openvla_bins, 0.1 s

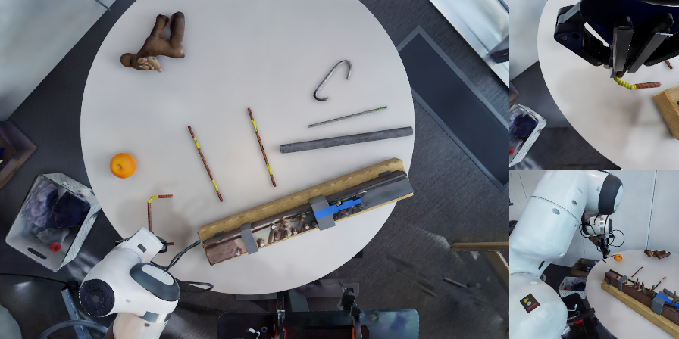R -284 184 995, 0 -13 99, 100 0 0, 8. Camera 1100, -1 13 -99

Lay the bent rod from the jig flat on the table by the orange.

120 128 135 128 129 122 1
